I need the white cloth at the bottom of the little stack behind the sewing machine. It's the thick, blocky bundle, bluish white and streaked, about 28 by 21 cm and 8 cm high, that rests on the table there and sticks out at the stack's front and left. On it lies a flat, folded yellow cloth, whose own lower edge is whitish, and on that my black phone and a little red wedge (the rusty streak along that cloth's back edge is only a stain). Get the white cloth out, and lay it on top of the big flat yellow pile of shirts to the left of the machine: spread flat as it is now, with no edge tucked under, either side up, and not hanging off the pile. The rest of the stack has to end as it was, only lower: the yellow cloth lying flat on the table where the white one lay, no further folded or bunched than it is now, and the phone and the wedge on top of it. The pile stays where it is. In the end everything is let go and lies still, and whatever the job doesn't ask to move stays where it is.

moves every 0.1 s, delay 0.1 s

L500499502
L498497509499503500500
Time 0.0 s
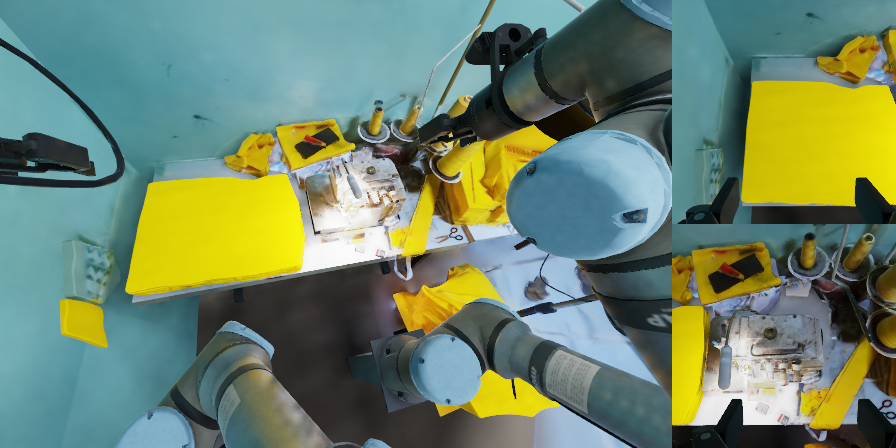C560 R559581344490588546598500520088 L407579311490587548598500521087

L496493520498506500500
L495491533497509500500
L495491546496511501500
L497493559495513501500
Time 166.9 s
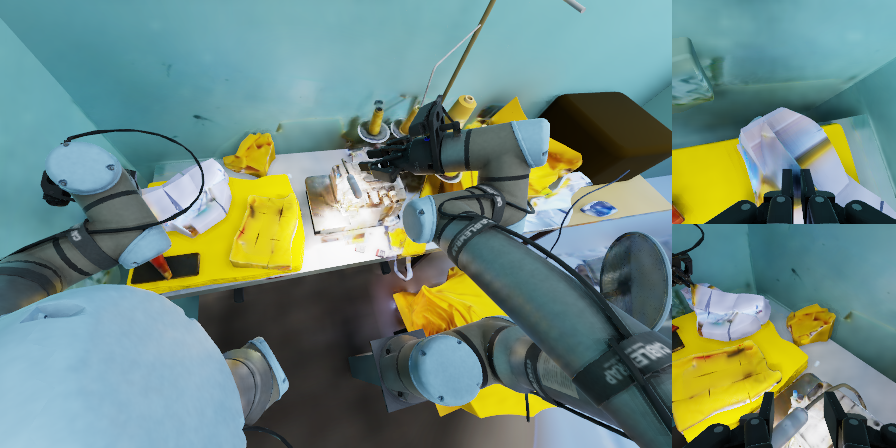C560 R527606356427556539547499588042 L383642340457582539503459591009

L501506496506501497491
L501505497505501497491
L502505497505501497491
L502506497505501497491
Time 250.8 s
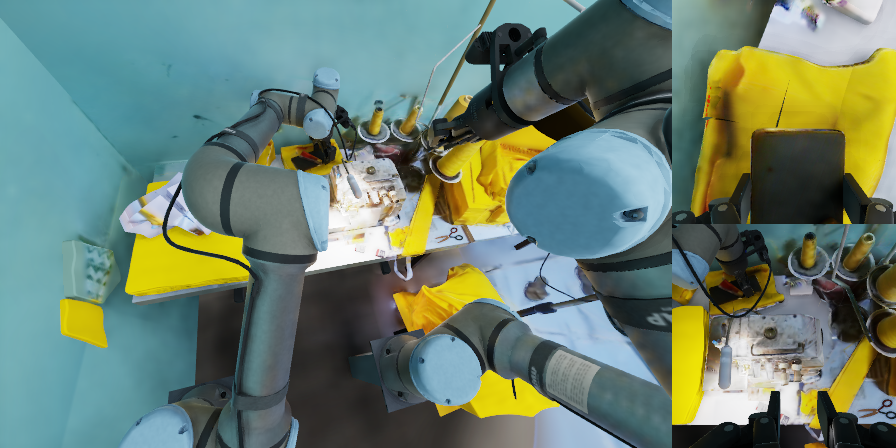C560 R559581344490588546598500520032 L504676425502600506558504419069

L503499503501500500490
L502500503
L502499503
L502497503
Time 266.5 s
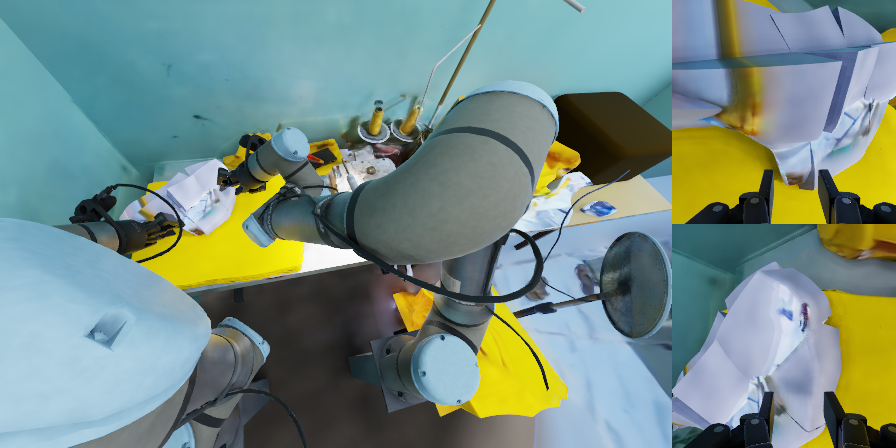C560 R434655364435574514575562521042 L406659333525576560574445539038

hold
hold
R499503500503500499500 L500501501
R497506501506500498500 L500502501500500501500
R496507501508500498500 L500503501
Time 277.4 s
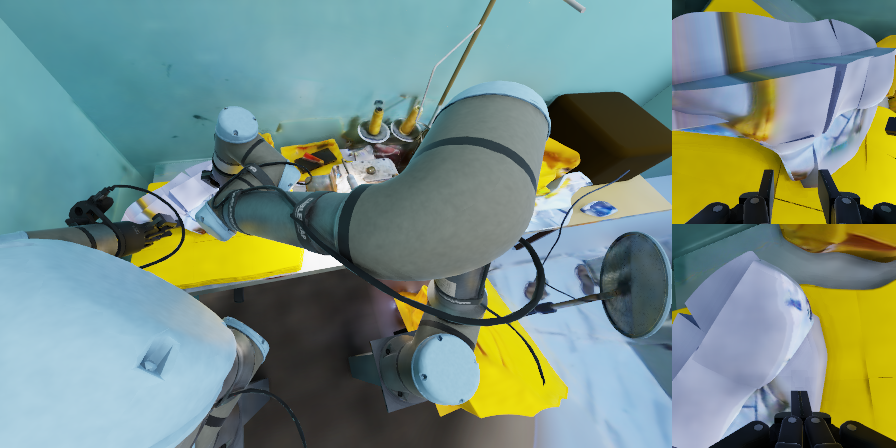C560 R431657364464592516593535508000 L405656331520576562574447541038

R511497509490506499510 L495489494500489497500
R512501511489507499508 L496491495500487497500
R512503510489507499504 L495491495500487497500
R512504510489507499507 L496491495500487497500
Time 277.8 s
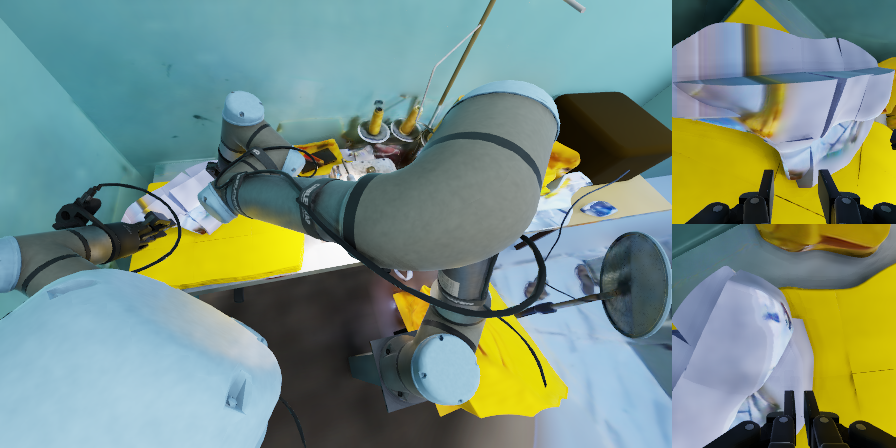C560 R435656367467594507594534497010 L403652329513575565566444551038

R512504510489507499508 L495491495500487497500
R508503507493505499500 L497494496500491498500
R508503507493505499507 L496494497500492498500
R509504508492506499507 L496494497500490497500
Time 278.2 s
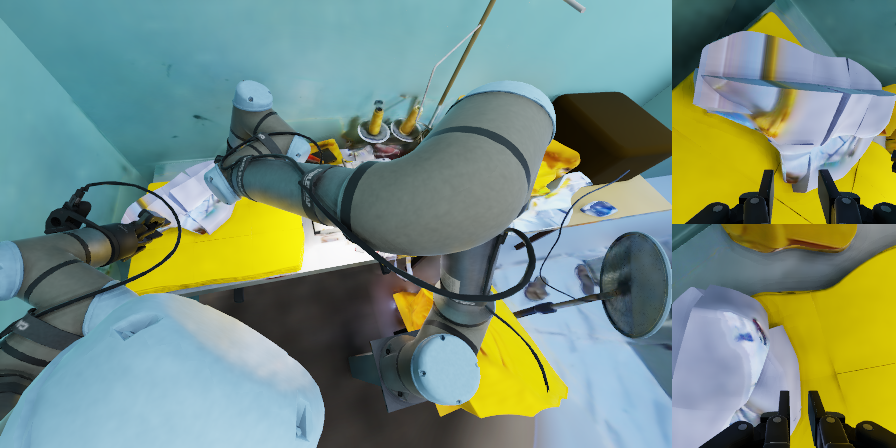C560 R439656369468595499594532486018 L402649328507575566557443559038

R512505511489507498506 L494492496500487497500
R507503507493504499500 L496495497500491498500
R506505508492505499507 L496495497500491498500
R506507509490507499507 L495495498501489497500
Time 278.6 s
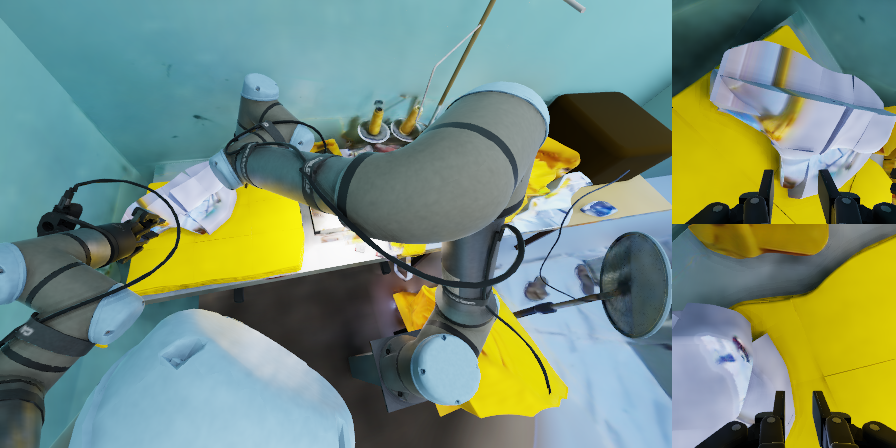C560 R442657372469595491593528477025 L401647327501575567547441565038

R507507511489508499507 L494494498501487497500
R504508510489507499509 L494495499500487497500
R501510511488507499509 L495495499500486497500
R500510510489507498508 L496496500500488497500
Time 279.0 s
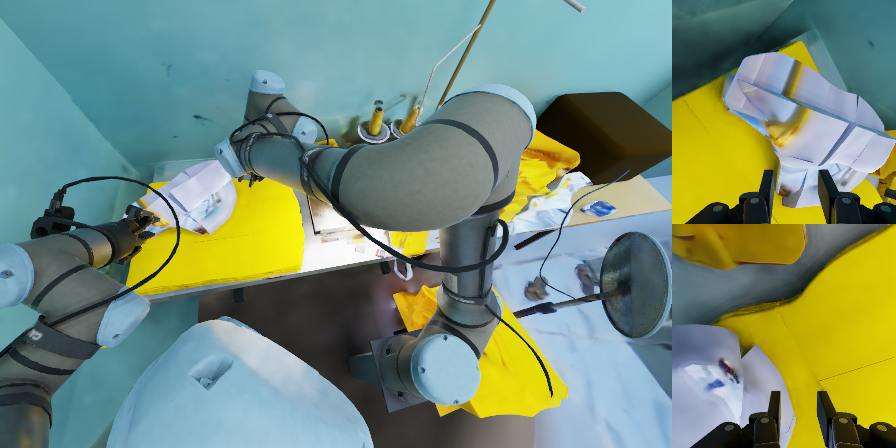C560 R444660376469593480591522464040 L399644326493574567533439572038

R499511509490507499508 L496497501500488497500
R498511508490507499508 L495498501500489497500
R497512510489507499508 L494497501500488497500
R498508507493504499500 L496497501500492498500
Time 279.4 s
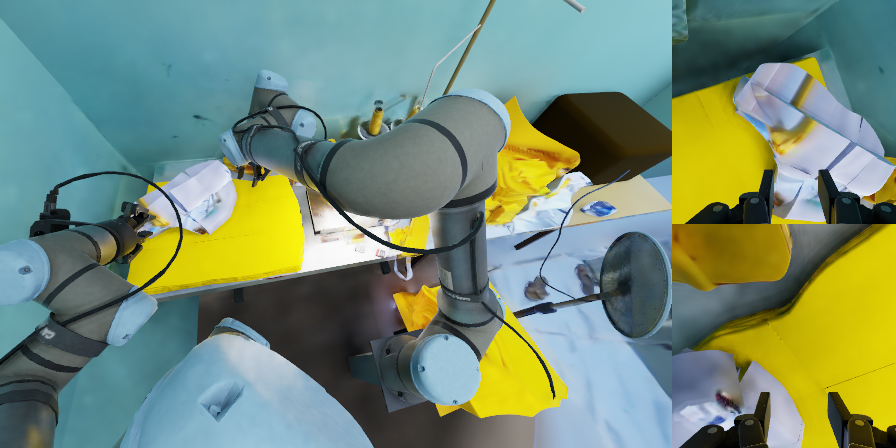C560 R443663379468590471587515453048 L397643326486574565519437576038

R498508506494504499508 L497498501500493498500
R498508506494504499508 L496498502501493499500
R497509507492505499508 L495499502501491498500
R498508506493504499500 L496499502500492498500
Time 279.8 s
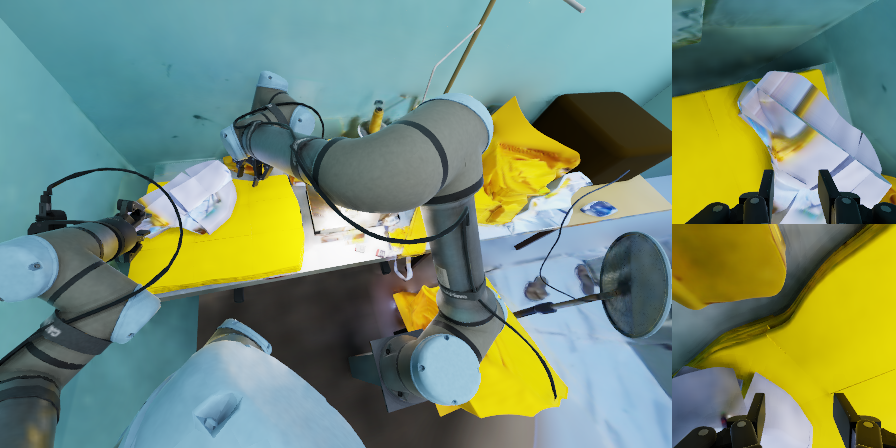C560 R442666381468588465585510448056 L396643327481574564511437577038

R498507506494504500500 L497500501500493498500
R499505504497502500500 L498499501500496499500
R499505504497502500508 L498499501500496499500
R499505503496502499508 L498500501500496499500
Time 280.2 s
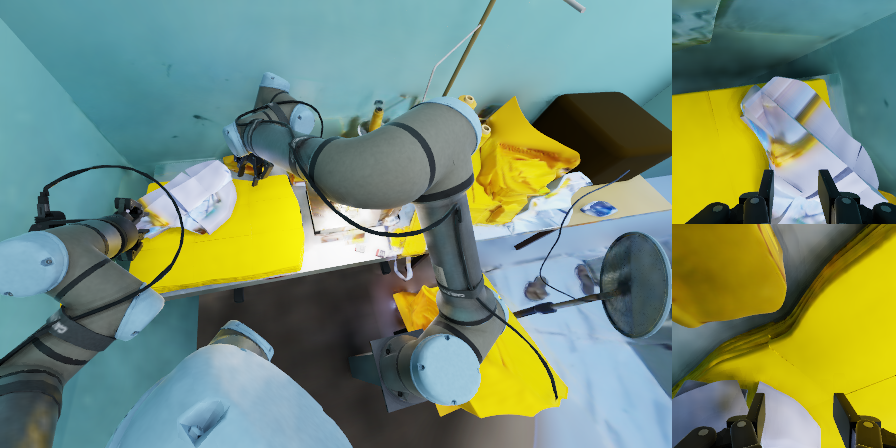C560 R442667382467586461583507445057 L395643327478575563504437577038

R499506504495503499507 L497499501500495499500
R499506504496503499500 L497499501500496499500
R499506504497503500500 L498499501500496499500
R499505504497502500500 L498499501500496499500
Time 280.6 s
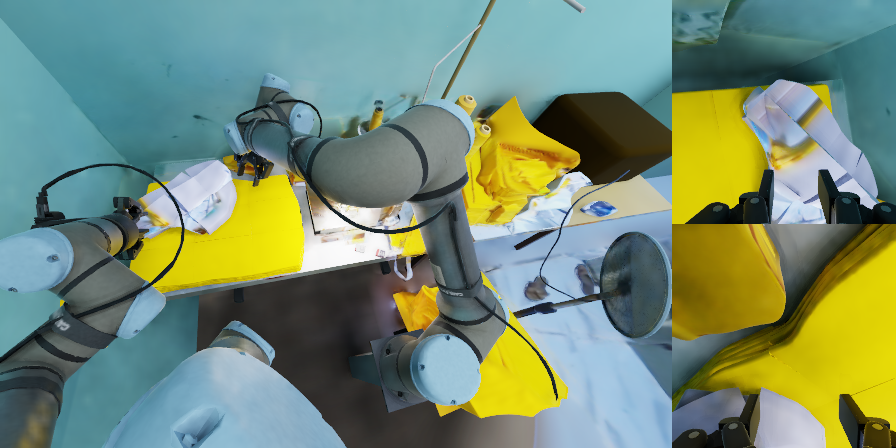C560 R441669384466584458581503441064 L394642327476575561499437577038

R499504503497502500500 L498499501500497499500
R499504503497502500500 L498499501500497499500
R499504502497502500500 L498500501
R500504503 L498500501500497500500
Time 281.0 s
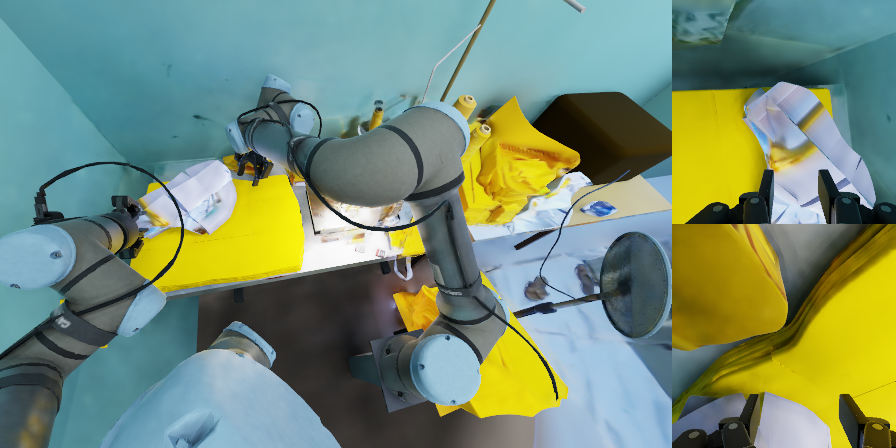C560 R441669385465583456580501439064 L394642328474575560495437577038

R500504502498501499500 L498499501
R500504502
R500503501 L498499501500497499500
R500502501 L498499501500495499500
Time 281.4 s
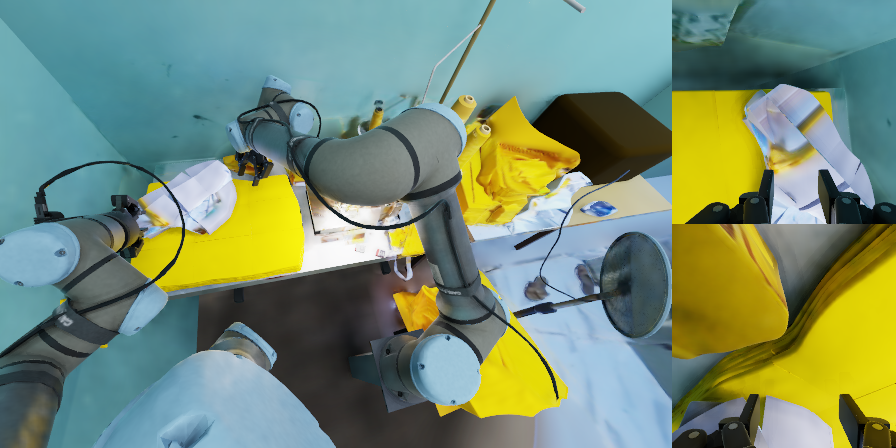C560 R441670385465582455579500439064 L393642328473575560493437577038

L497499501500494498500
L497499501500494499500
L497499501500494499500
L497499502500494499500
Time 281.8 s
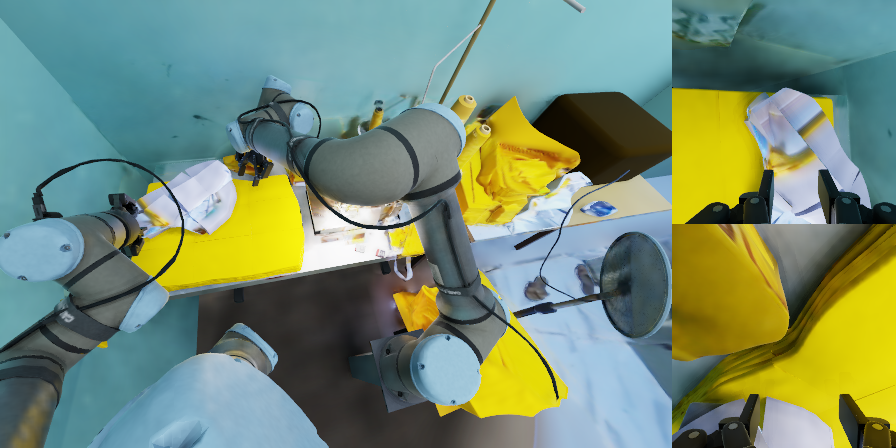C560 R441670385465582455579500439064 L393642328470576557486437576038

L497498502500495499500
L498499501500497499500
hold
hold
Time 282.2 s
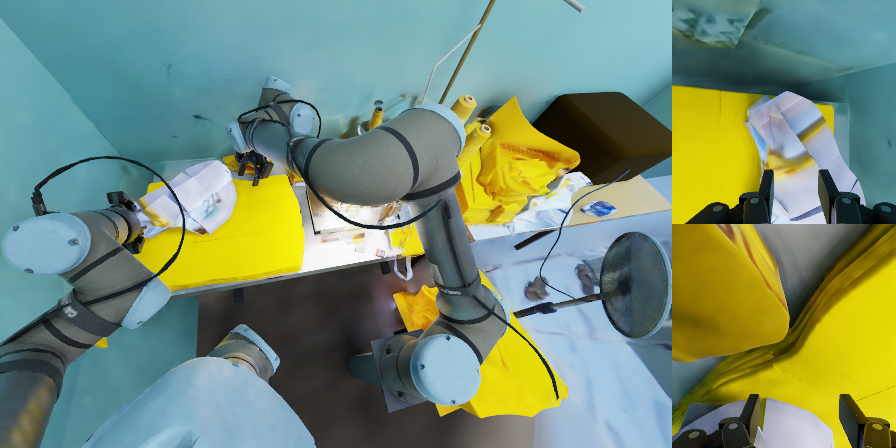C560 R441670385465582455579500439064 L392641329468576556482437576038

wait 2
R498502498 L498503503502499501500
R497503497 L497506506503498502500
R496505495 L498510507503498502500
R497505495499499501500 L499509506502499501500
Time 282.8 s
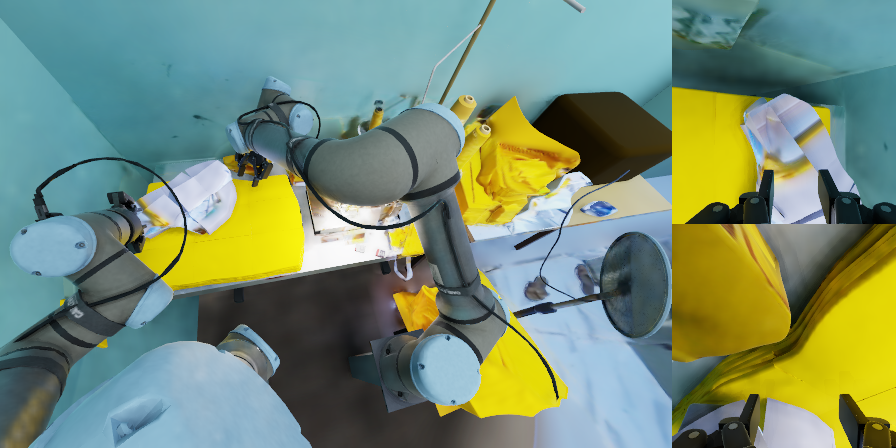C560 R440671385465582455579500439064 L391643330466574558482434573038

R497505495 L499508505502500501500
R497504496 L499507505503500501500
R497503497 L500507505
R497503497 L500506504502499501500
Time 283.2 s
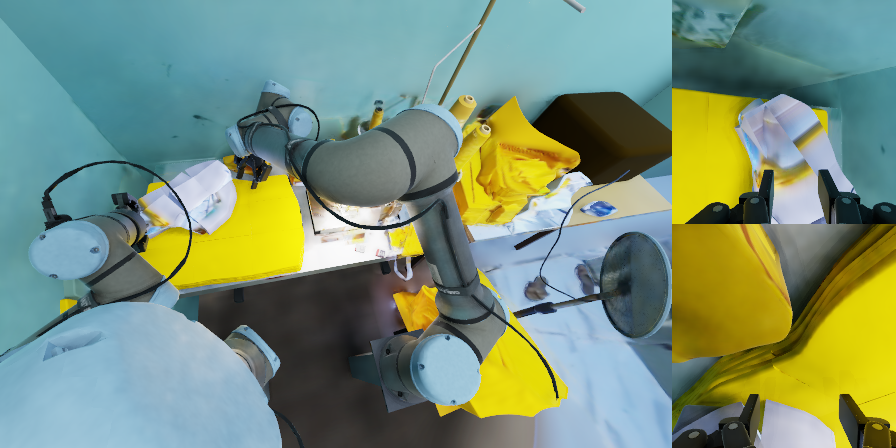C560 R439673383465582454580500439064 L390645332464572560483432571038

R498503497 L500505504
R498503497 L500505503502499501500
R498502497 L500504503
R499501498 L500504502
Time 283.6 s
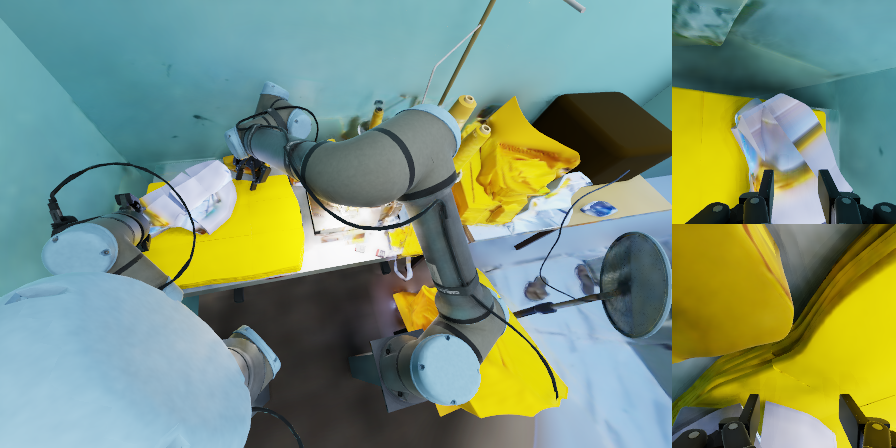C560 R438673382465582454580500439064 L390647333463570561483430570038

L500504502501500500500
L500503503
L501503502501500501500
L501503502
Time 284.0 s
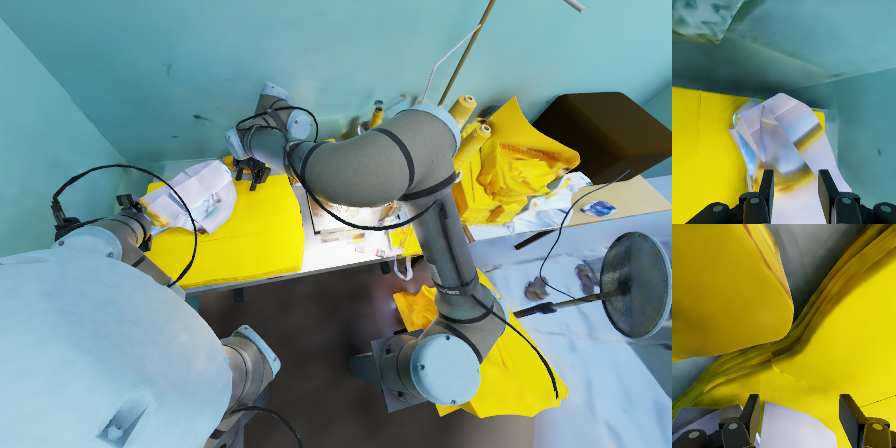C560 R438674382465582454580500439064 L390648334462569562484429569038

L500503502501499501500
L500503502
L500503502
L501503501501500500500
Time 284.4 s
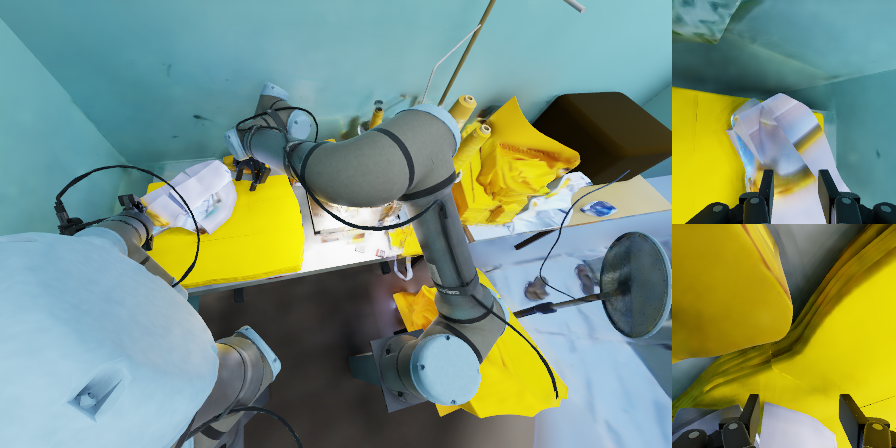C560 R438674382465582454580500439064 L389649335461568562484429568038

L500503502
L500503502
L500503502
L500502502501500501500
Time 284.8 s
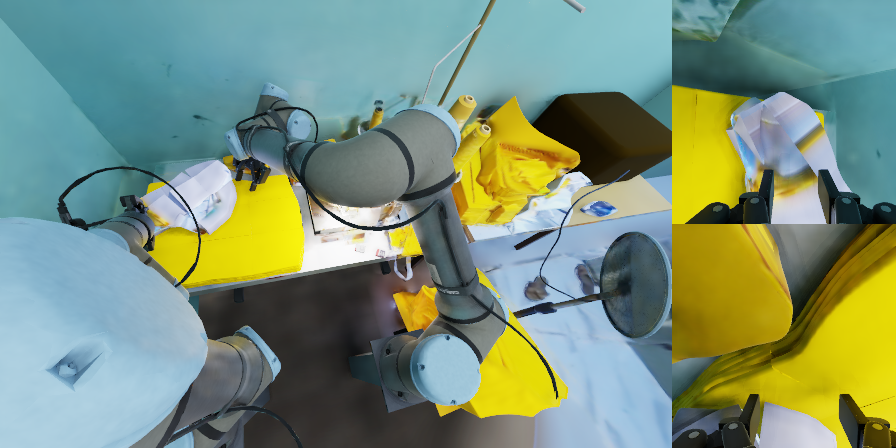C560 R438674382465582454580500439064 L389650335461568563484428567038

L500502502
L500502501
hold
hold
